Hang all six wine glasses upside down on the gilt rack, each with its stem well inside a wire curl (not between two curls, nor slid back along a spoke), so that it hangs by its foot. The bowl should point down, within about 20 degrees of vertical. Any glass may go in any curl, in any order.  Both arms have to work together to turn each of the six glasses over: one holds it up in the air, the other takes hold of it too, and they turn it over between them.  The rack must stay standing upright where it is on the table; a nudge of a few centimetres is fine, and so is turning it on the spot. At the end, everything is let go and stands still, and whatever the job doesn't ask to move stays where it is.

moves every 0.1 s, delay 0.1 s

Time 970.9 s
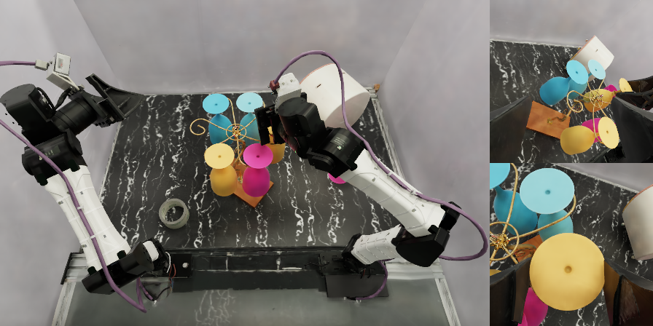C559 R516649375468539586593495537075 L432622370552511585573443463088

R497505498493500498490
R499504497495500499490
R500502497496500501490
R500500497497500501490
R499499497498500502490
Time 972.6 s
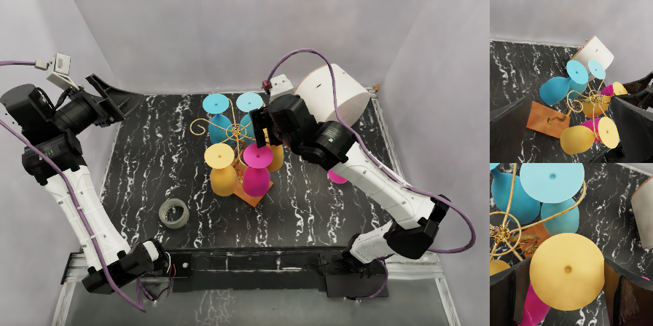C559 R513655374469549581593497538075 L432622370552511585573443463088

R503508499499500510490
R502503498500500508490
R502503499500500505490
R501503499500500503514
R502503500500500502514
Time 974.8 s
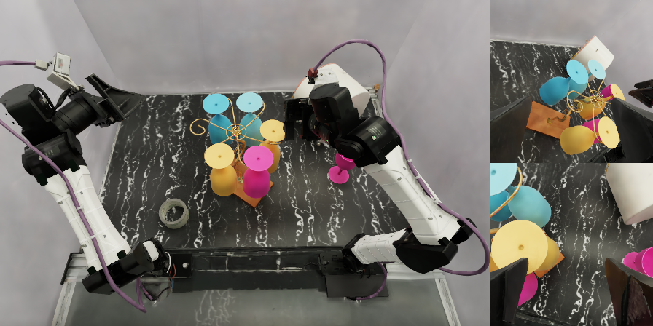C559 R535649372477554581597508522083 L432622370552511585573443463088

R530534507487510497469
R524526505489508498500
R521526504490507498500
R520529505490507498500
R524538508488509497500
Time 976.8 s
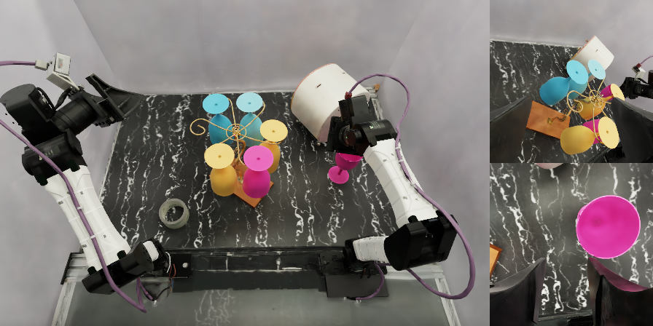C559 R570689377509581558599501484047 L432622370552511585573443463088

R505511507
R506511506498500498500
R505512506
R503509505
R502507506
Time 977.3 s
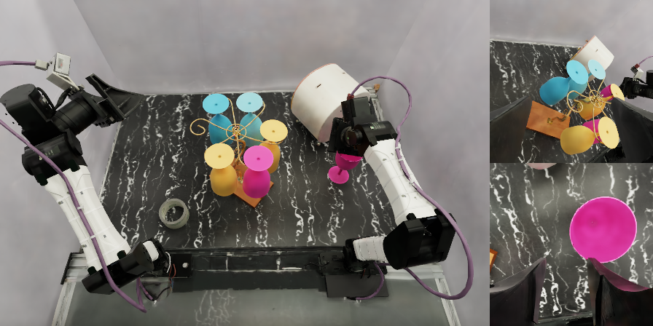C559 R572691378510582556598501482047 L432622370552511585573443463088

R501504505
R501503505
R501504505
R501504505
R501503504
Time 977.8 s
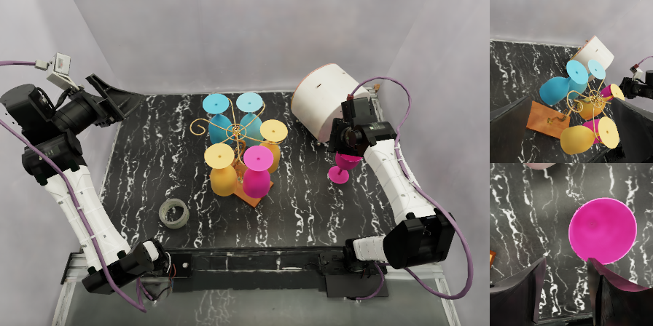C559 R572692378510582556598500483047 L432622370552511585573443463088

R501502503
R501500502
R501498501
R501498501
R501499500
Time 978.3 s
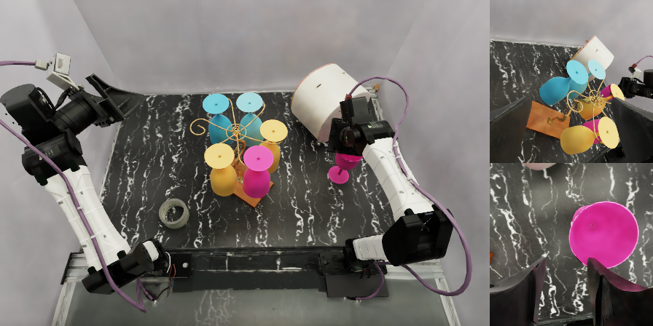C559 R572693379510582556599499484047 L432622370552511585573443463088

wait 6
R503505505 L511500498498500495500
R505511510502501500500 L522500496495501490500
R505520515 L536501493493502484500
R503528517502500500500 L543499491492503481500
R501523513 L529498495494500485500
R500521513 L527496497494499483500
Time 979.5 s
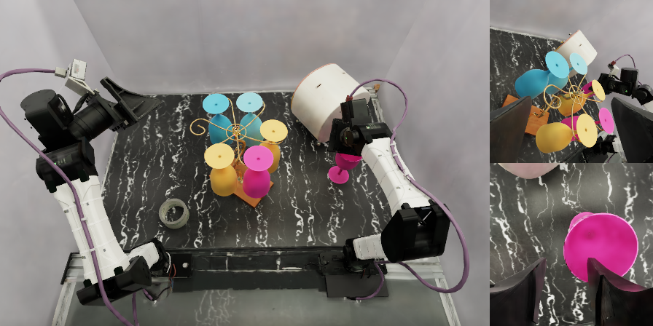C559 R574698382511582556598499482047 L443624366557511581563430465088

R499519514 L529497499493498481500
R499515511 L523500502494499484500
R498517509500498500489 L527497499494499483500
R498515508500498501489 L526493500494498482500
R498511506501498501472 L534495498492499478500
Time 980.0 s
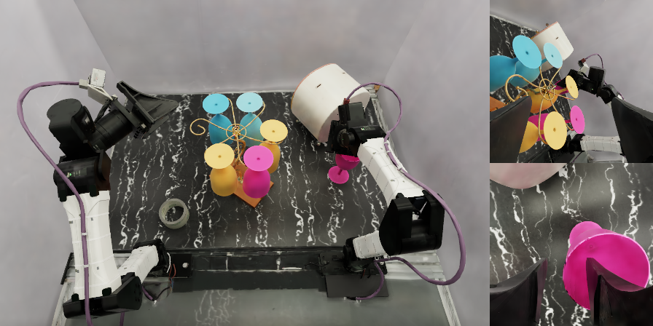C559 R574704386512581558598499482040 L455625363561507579547417471088

R498510503500499501479 L538494496492501476500
R497506501500498501469 L534493498492498475500
R497505500500498501483 L533491499492498475500
R497505499499498501491 L532491499492497474500
R497506498498499501495 L532490498492497474500
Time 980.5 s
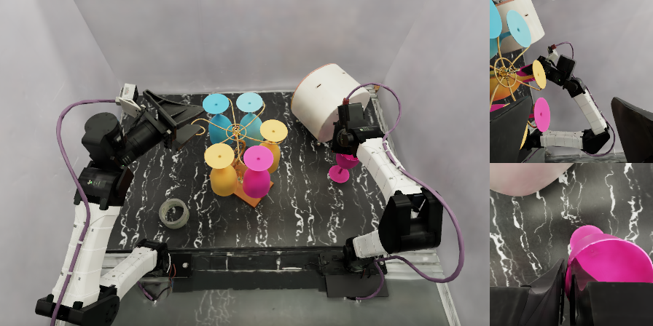C559 R575705388512580559598499482006 L473627358568502573523404482088

R497490498498499501495 L532489499493497473500
R497475498498499501495 L531487500493496472500
R497475498 L518485505496495478500
R494463499501499504495 L514482508497494480500
R491458498502499507495 L513480510498494481500
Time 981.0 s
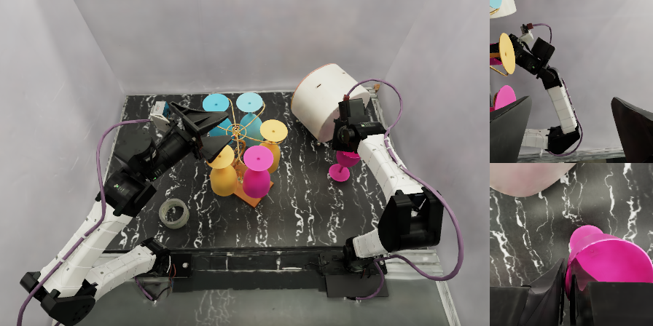C559 R574701389511580558598499482006 L487628354570495571498400494088

R489451496503499509495 L520484508497497481500
R490457497503500508495 L518491506497499485500
R488458495504501510495 L515491508498498486500
R486458491503501512495 L513488507498497486500
R483450491505501515495 L517486505498498485500
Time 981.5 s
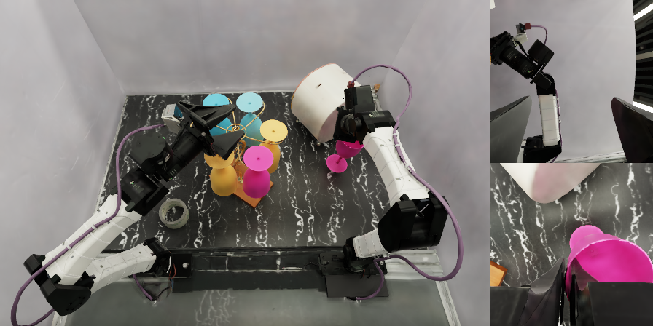C559 R571689389505579561599506484006 L493626356566488574483402499088

R486454493505501513495 L515489503499499488500
R485453492506501514495 L508492504500499491500
R483453489506501515495 L501493504501498494500
R481446489507501517495 L500494502501498496500
R484452490507501515495 L500496502501499497500
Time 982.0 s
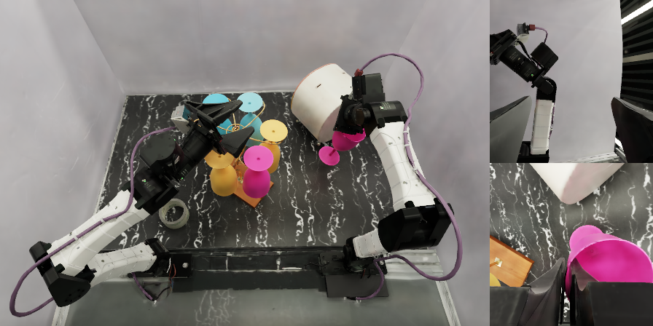C559 R566675389495576565597520484006 L498624356565483574473404501088

R483450490508501515495 L501497501
R483451490508501516495 L501498502
R481444490509500518495 L502500500
R483450491509500515495 L502501501
R483450491509500516495
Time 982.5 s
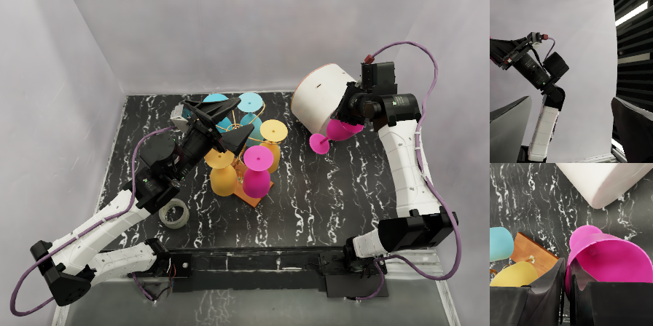C559 R561660389484568571592536486006 L497623357564481575471404500088

R482452491509500516495
R480445490511500518495
R484453492510500515495
R483452490510499516495
R482449489510499517495
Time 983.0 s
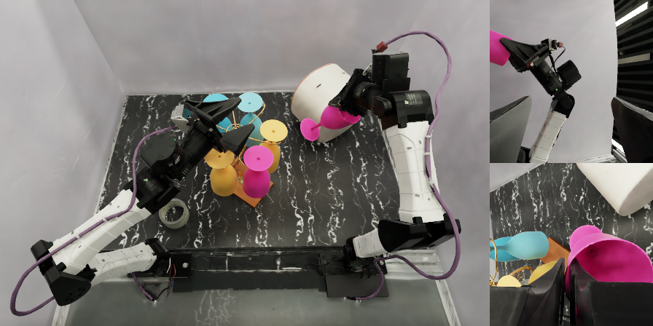C559 R557648389476559577585551488006 L498623357564481575471404500088

R479439488513499519495
R476435484513498520495
R474438481512497521495
R471438478512496521495
R477450481510496517495
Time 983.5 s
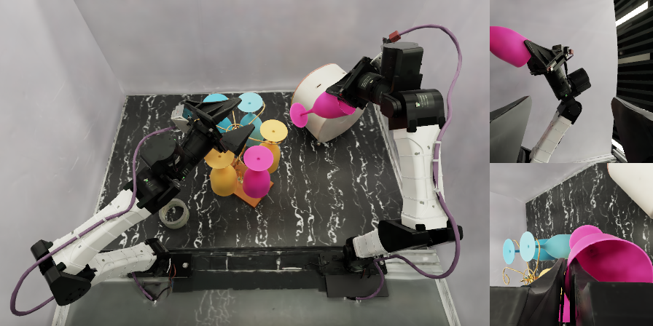C559 R552633387467547582575566492006 L498623357564481575471404500088

R476450477509495517495
R474449473509494518495
R470443468509493520495
R475450470508494517495
R476451467508493518495
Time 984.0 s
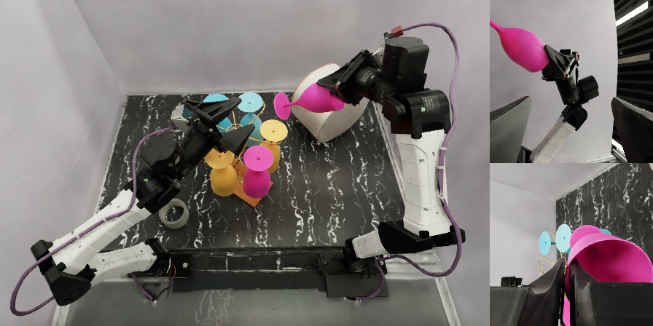C559 R543622382457537582563578498006 L498623357564481575471404500088

R475454464506493518495
R473454462506492518495
R475454463506492517495
R482457466506494515495
R487461470506495514495
